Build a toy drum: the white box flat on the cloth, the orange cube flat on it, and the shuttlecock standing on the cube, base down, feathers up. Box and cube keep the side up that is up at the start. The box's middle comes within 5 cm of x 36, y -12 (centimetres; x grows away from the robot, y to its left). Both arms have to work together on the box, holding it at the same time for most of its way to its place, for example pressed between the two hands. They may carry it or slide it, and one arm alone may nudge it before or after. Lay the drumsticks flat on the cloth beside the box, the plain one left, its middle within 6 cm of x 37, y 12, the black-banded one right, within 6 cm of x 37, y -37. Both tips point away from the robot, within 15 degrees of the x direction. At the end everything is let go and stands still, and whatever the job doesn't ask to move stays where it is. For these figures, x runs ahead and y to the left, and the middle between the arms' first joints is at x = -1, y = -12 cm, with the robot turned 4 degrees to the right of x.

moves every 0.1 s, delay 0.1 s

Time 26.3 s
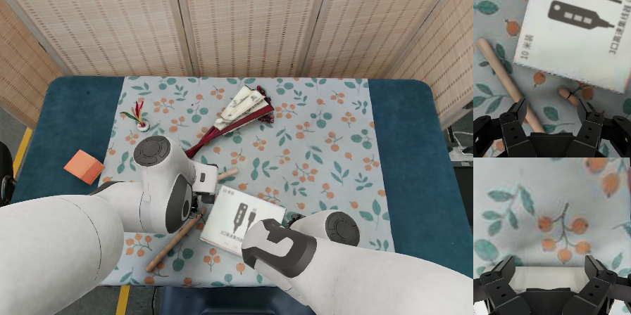C567 R532712272483598505467499406085e550555218 L472699301512599500494501400060e443555224

L499508524499473507490
L500510519499481505500
L500511517498483504500
L500511516498484504500
L499511516498484505500
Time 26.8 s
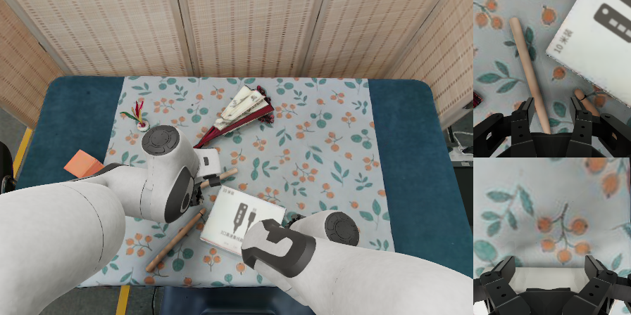C567 R532712272483598505467499405085e550555218 L470698308507600502521501402046e443556227

L500510514498488504500
L501510513499489504500
L500510513499489504500
L499511513499488504500
L499511513498488504500
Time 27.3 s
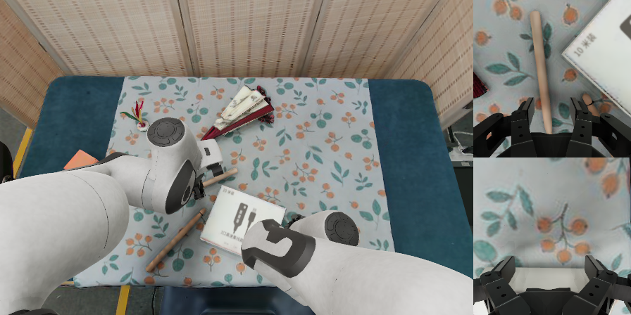C567 R532712272483598505467499405085e550555218 L470699311504600501536500407046e444557230

L500510511498492504500
L501510508499495503500
L501509506500497503500
L501509504500498503500
L500509503
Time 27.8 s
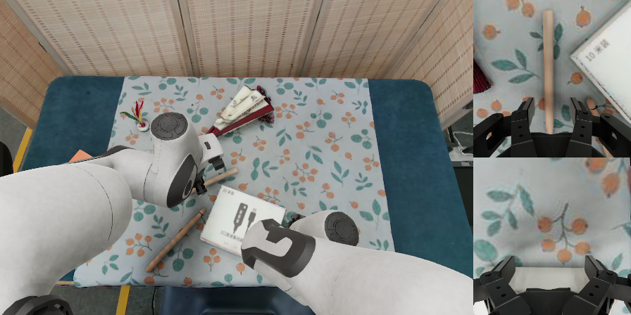C567 R532712272483598505467499405085e550555218 L470699314502600500544499410046e445558232

L501508504
L501508503
L501506503
L501503502
L500501502
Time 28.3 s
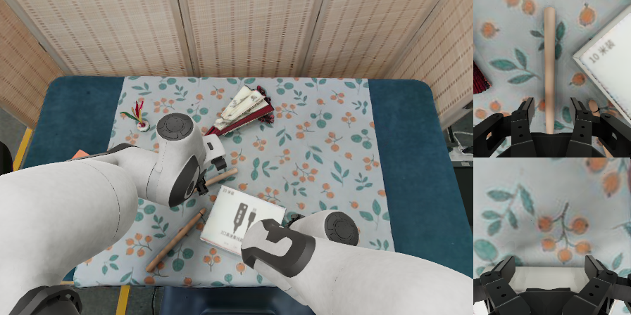C567 R532712272483598505467499405085e550555218 L470702314500600500545500410046e445559233

hold
hold
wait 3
L500505500
L500511500
L499518501
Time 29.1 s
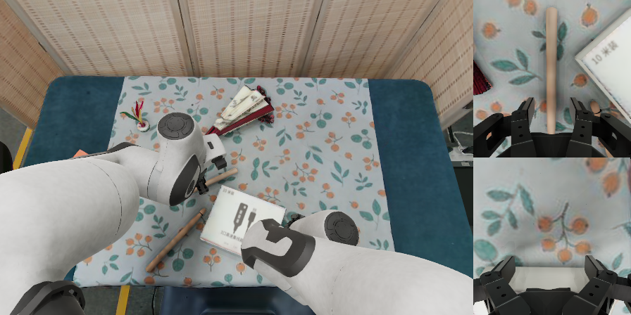C567 R532712272483598505467499405085e550555218 L470702315500600500545500411046e446560234

L499523501
L499522501
L499521501
L500517502
L500514503
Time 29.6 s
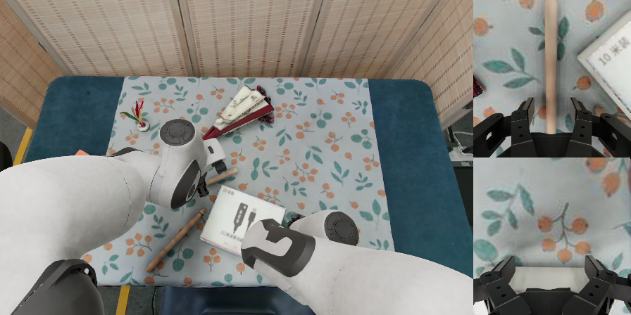C567 R532712272483598505467499405085e550555218 L469709314500600500544500410046e447562239

L501512504
L501512504
L501509504
L501509503
L501508503
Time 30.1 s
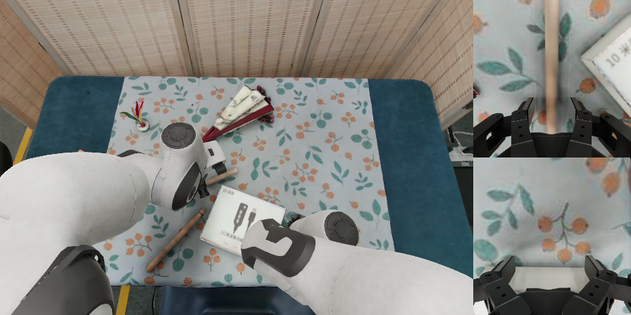C567 R532712272483598505467499405085e550555218 L469712315500600500544500410046e447564241

L501507503
L501505503
L501504502500500500460
L501503502500500500460
L501503502500500500460
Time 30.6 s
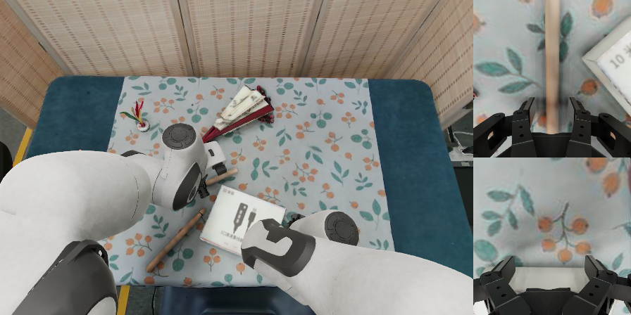C567 R532712272483598505467499406085e550555218 L469713315500600500544500410034e447565242

L501503502500500500466
L501502502500500500475
L500502501500500500484
L500502500500500500484
L500502500500500500484
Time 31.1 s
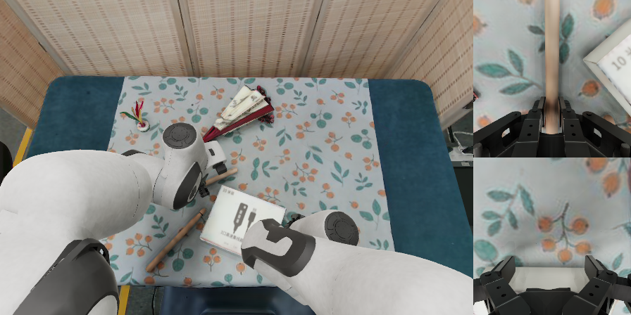C567 R532712272483598505467499406085e550555218 L470713316500600500544500410016e447564241

L500502500
L500502500
L500502500
L500502500
L500502500
L500502500
L500502500
L500502500
L500502500
L500502500
L500502500
L500502500
L500493500
L500484500
L497465498
L493447496
L488442491499502500490
L484442487499505500490
L481453483499513499490
L479465478498520499490
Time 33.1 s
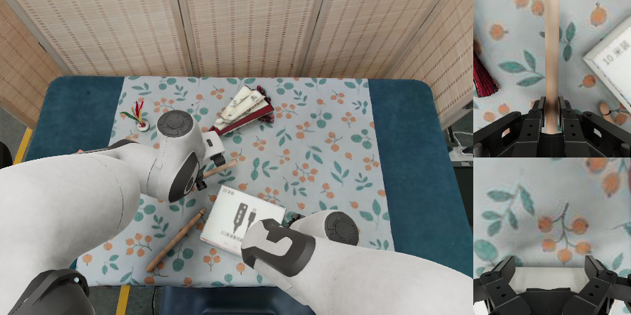C567 R532712272483598505467499406085e550555218 L468701318499600502542502409016e445560235

L478475476498525499490
L478480475498527499490
L479483475498528499490
L479484476498529499490
L480486476498529498490
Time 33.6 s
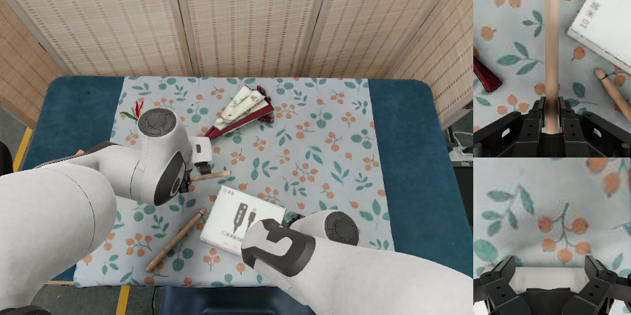C567 R532712272483598505467499406085e550555218 L461696314499600502513502401016e443557228

L480487476498529498490
L480489477498529498490
L479490477499529499490
L480491478499529499490
L480492478500529499490
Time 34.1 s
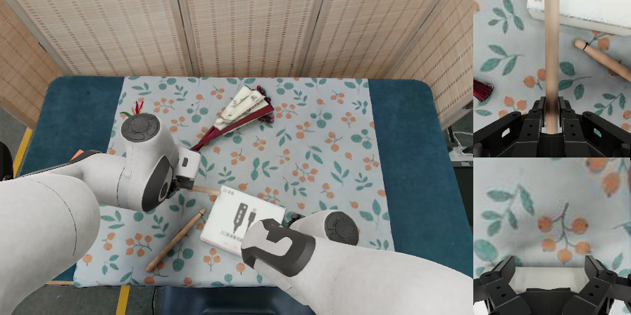C567 R532712272483598505467499406085e550555218 L454696310499600500478500403016e441555225

L480493479500529498490
L479494480500529498490
L479495481501529498490
L479495482501529498490
L480496481501529498490
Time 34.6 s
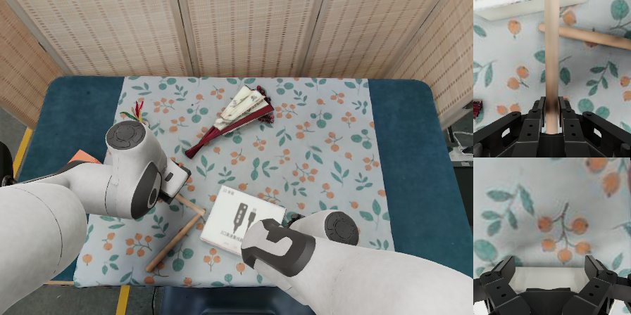C567 R532712272483598505467499406085e550555218 L447697306499600499445499417016e439555223

L481496481501529498490
L481497481501529498490
L482497482501528498490
L482498482501528498490
L482498482501529498490
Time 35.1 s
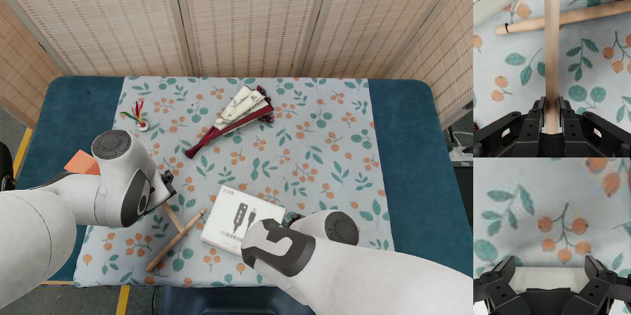C567 R532712272483598505467499406085e550555218 L441700303499600499419498441016e438554223

L482499483501529498490
L482500483501529498490
L483502483501529498490
L484503484501528498490
L485507485501525499490
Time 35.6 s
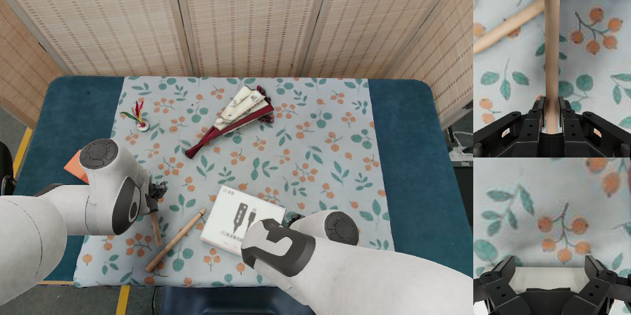C567 R532712272483598505467499406085e550555218 L434702299499600499403499477016e436555223

L486511486501522499490
L489515488500515499490
L492516490500509499490
L495515492500505499490
L497509494500503499490
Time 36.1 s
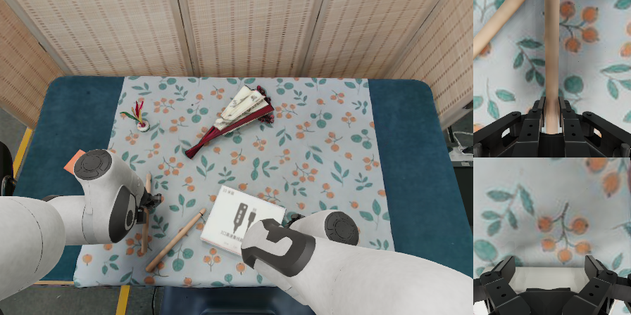C567 R532712272483598505467499406085e550555218 L431707297499600500400499493016e435556226

L497507495
L497505496
L497504497
L497504497
L497504497
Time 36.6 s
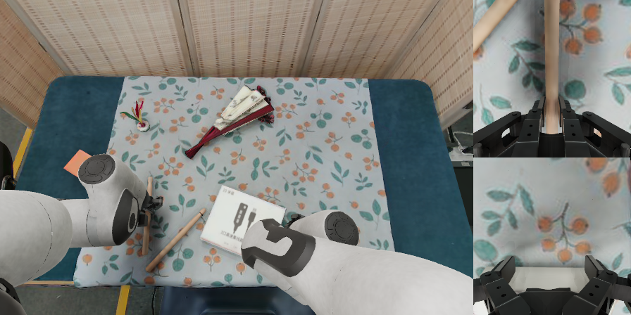C567 R532712272483598505467499406085e550555218 L431711296499600499400499494016e435557230

L497503498
L497503498
L497501498
L497499499
L497499498500501499522
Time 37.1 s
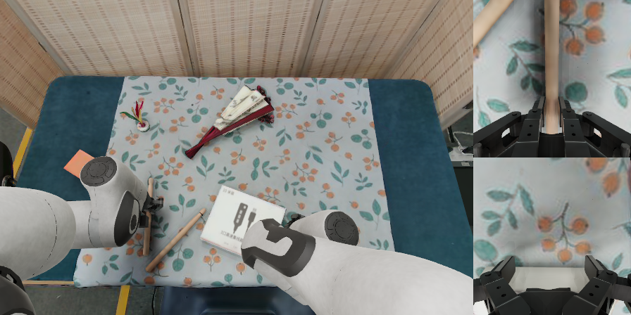C567 R532712272483598505467499406085e550555218 L431713296499600500400499495016e435558232

L497499498500501499522
L497499498500501499522
L497498498500501499515
L498498499500501499506
L500497499
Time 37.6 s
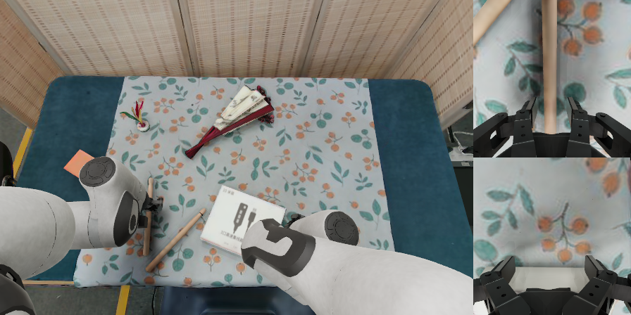C567 R532712272483598505467499406085e550555218 L430713296499600499400499495038e435558232

L502497499
L503497499
L503497499
L502497499
L500497499
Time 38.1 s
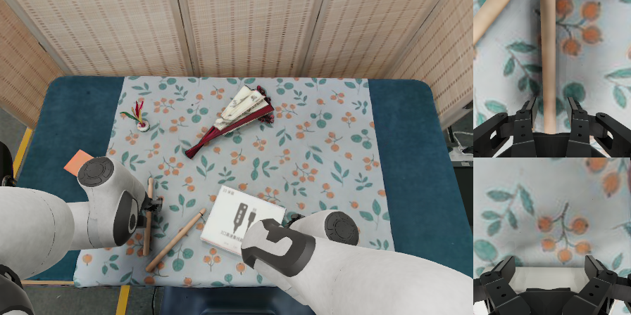C567 R532712272483598505467499406085e550555218 L430713296500600500400500496038e435558232

L499498499
L499498499
L500498498
L500499498
L500500497
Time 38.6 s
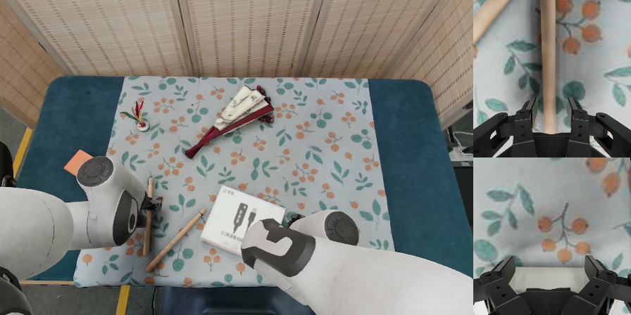C567 R532712272483598505467499406085e550555218 L430713296500600500400500496038e435558232

L500500497
L500500497
L500500498
hold
hold
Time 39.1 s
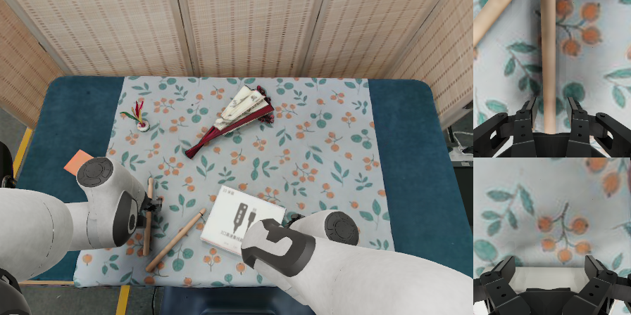C567 R532712272483598505467499406085e550555218 L430713295500600500400500496038e435558231

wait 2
R500491500 L500492500
R500483500 L500484500
R495465500500495499500 L495472504500497500500
R491448497501489498500 L490462507501494500500
R482444494501485498500e523485420 L480463514501488500500
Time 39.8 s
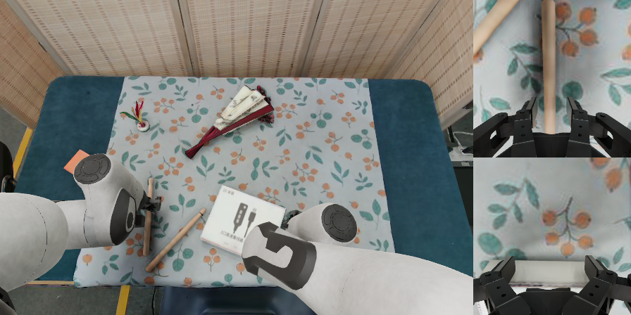C567 R530709274484599503470498405085e551554215 L430709295500600499400500495038e435556228

R477444493502484498500 L471468520501482500500
R473455493502483497460 L465477524501479500540
R469466493502483496460 L462485527500477500540
R464477496501483496463 L461491528500477500540
R460483499501483496472 L461495530499476500536
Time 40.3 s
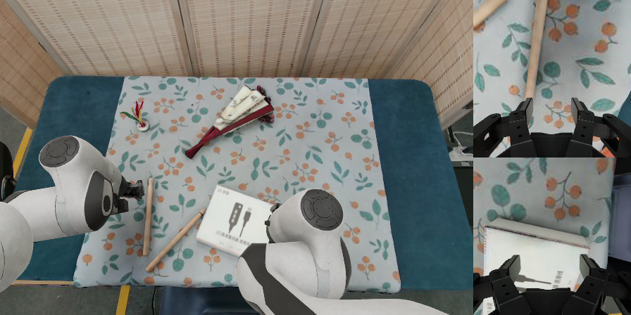C567 R519693273485599500491499400068e556551197 L419697301501600501403501475053e433554220

R457488501500482497482 L461499531499476500528
R454491501500482497492 L461502532498476500519
R453496502500482497500 L460505533498477501511
R451500502500482496500 L459506534498477501500
R450502502499482496500 L458507535498477501500
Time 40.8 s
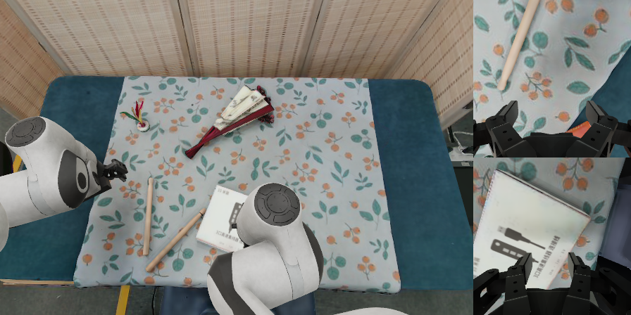C567 R501687273490599499516501401045e553551197 L404693310501600501415501448085e430555224

R449504503499482497500 L458507535498476500500
R449505503499482497500 L457507535499476500500
R449506504499482497500 L457508535499476501500
R449507503499482497500 L457509535498476501500
R448508503499482497500 L457509535498477501500
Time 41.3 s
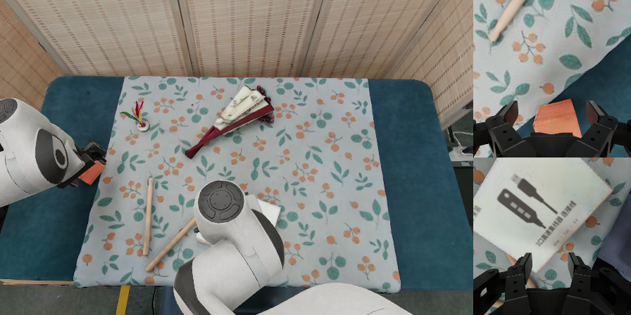C567 R486688274494600499536501407045e549552205 L392691319501600502430502428085e427558231

R447510503499482497500 L462511532498479501500
R447512503499482497500 L466514528498482501500
R447515503500482498500 L476514521498487501500
R450517503500483498500 L485514515498492501500
R462515502499487499500 L491512511499495501500
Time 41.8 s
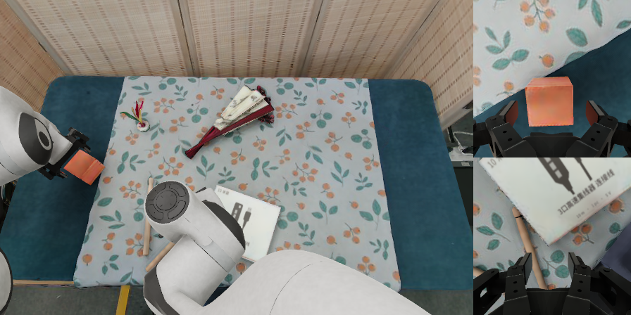C567 R469690275497600499556501417045e542556216 L381692326501600501446502416085e424562238

R468517502499489499500 L494510508499497501500
R474517502499490499500 L494509507499497501500
R477516502500490498500 L494508507499497501500
R479515501500491499500 L495508506
R483511501500493499500 L496506505
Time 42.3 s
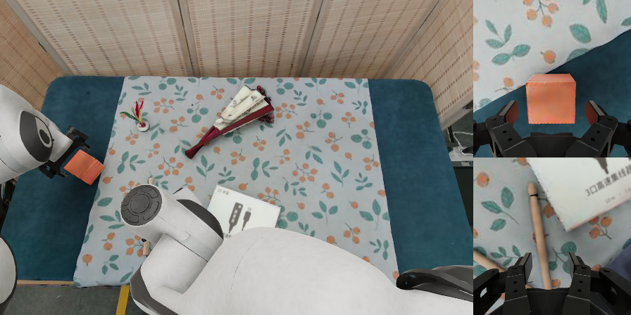C567 R459696275499600499567500426045e537560225 L380693328501600501448501414085e423564240

R487510502500495499500 L498504503
R490509503500495499500
R492510503500495500500
R492510502500495500500 L502498499
R492511501500495500500 L502498499
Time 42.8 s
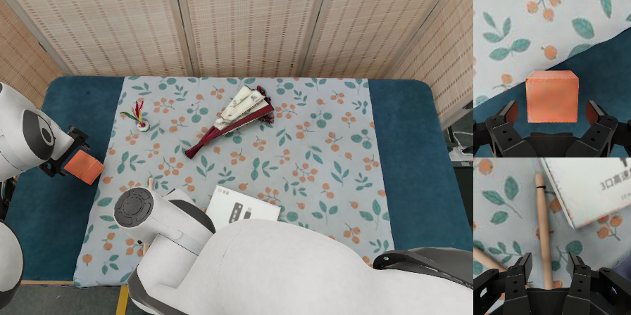C567 R457700275500600499571499429045e534563228 L379695329500600500449500414085e423565243

R491509502501495500500 L501498498
R492506502501496501500 L501498498
R492503502501497501500 L501498498
R492501502500497501500 L501498498
R492501502 L501498498
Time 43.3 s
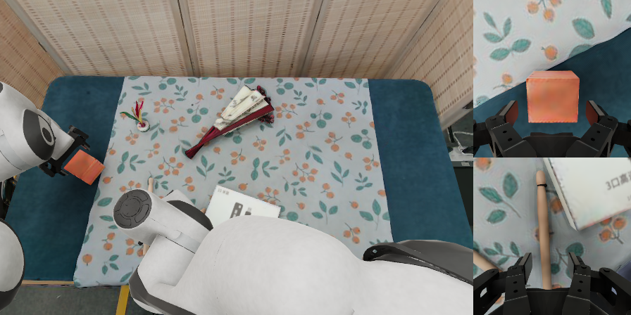C567 R456702275502600499572498431045e533564230 L379695329500600500449500414085e423565243

R493501502 L501498498
R494501501 L501498498
R496501500 L501498498
R498501500 L501499498
L501500498
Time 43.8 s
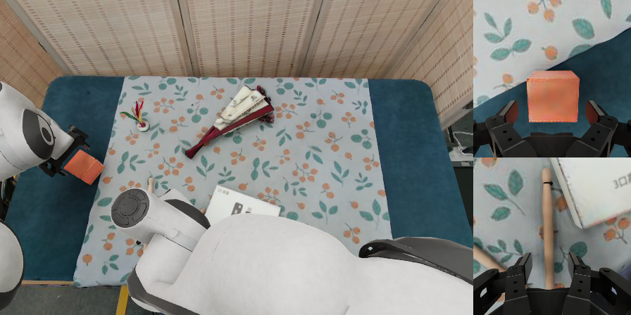C567 R455702276501600499574499433045e532565231 L379695329500600500449500414085e423565242

L501500498
hold
hold
hold
hold
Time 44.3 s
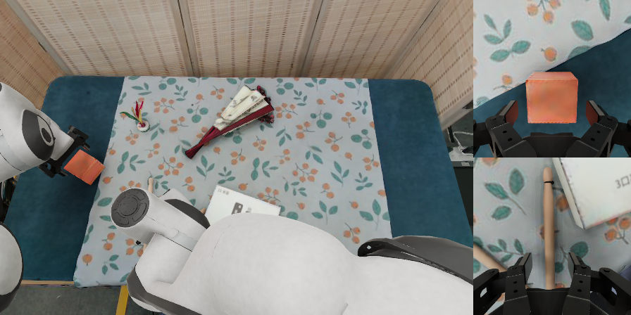C567 R454703276501600499574499433045e532565231 L379694328501600500449500414085e423565242

hold
R500506500 L498507503
R500512500 L497514505
R500519501 L497522506
R500522501500500500500 L496528507
R501522503 L496530508
R500519503 L496529509
R499516504 L496526509
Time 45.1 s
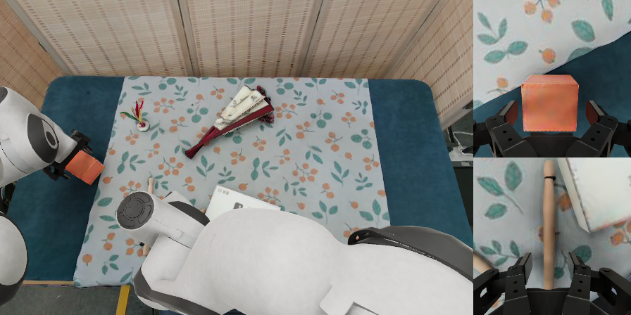C567 R455708275500600499576499435045e531568234 L379699327501600499450499413085e423567244

R498512503 L496522510
R498508503 L496516510
R498508503501501500500 L496515510
R499508503 L496515510
R499507503 L496515510
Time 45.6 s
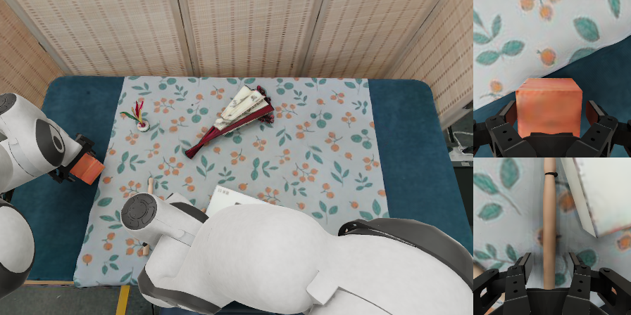C567 R454712275500600498576499435045e529570236 L380704327501600498451499413085e422569247

R500508503 L495515510
R499507503 L495516510
R499506503 L495514510
R499504503 L495512510
R499502503501502499460 L495510511502502500460
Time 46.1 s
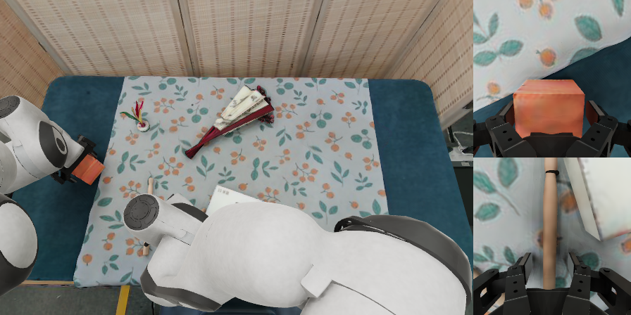C567 R454714276500600498577499436045e529571237 L380706327501600498451499413085e422570248

R500502503501502499460 L495509511502502500460
R500501503501502499460 L495508509501502500460
R502502501501502499467 L496506506501501500460
R503503500500501499477 L498506504500501500460
R503504500500501499485 L499506503500501500460
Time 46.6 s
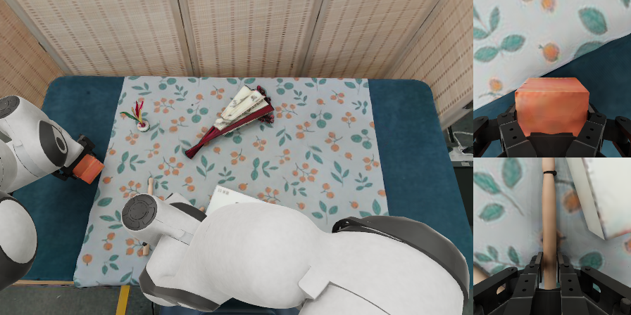C567 R453714276499600499576500435016e528571237 L379707329501600500449500414068e421571249

R503504500500501499485 L499505502500500501460
R503504500500501499485 L500505501
R503503500 L500505501
R503503500 L500505501
R503503500 L500505501
R503503500 L500505501
R503503500 L500505501
R503503500 L500505501
R503503500 L500505501
R503503500 L500505501
R503503500 L500505501
R503503500 L500505500
R503503500 L500505500
R503503500 L500505500
R503495500 L500496500
R503486500 L500488500
R505471500500498499490 L509482497
R507456500500496499490 L517477493
R508447499500494499490 L524474489
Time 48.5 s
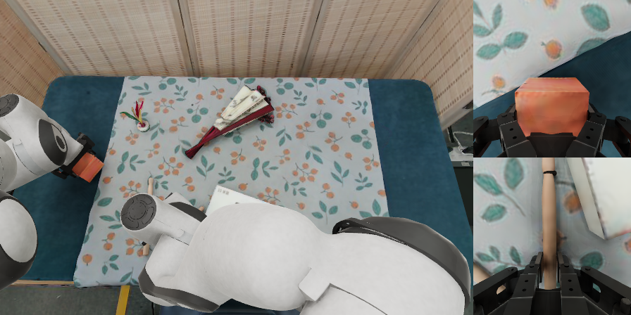C567 R453712277500600500576500435016e529570236 L379706331500600501449501414068e421571249

R514441499499492499490 L532474483498498500490
R521441497499491499490 L536475478498497500490
R527444496499491499490 L537477475498497500490
R536450495499491499490 L541478471498497501490
R542454494499491499490 L545479469498497501490
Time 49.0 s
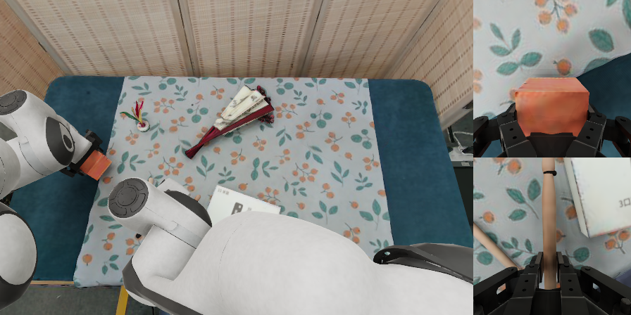C567 R455695280500600501581501442016e535563228 L388701330501600502449502414068e425567245

R549461494499491499490 L549479468498497501490
R554466494499491499490 L551480468499497501490
R557474494499490499490 L551480468499497501490
R559479494499490499490 L550481468500497502490
R560486494499490499490 L549482469500497502490
